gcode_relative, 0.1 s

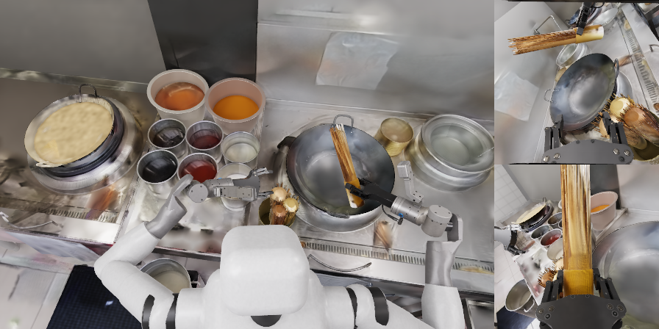R 390 -329 416, 66 71 -27, 62 -71 -35, 47. L 409 -54 400, 25 -93 -28, -77 -1 -64, 64. Camera -93 42 1293, 54 -2 -84, -3 -100 1

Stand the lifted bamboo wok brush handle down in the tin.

T1 G91 G1 X-0.9 Y9.9 Z0.6 A0.5 B-0.2 C1.1 S2.6
T2 G91 G1 X-0.8 Y2.5 Z3.1 A-2.2 B3.7 C0.1 S65.7
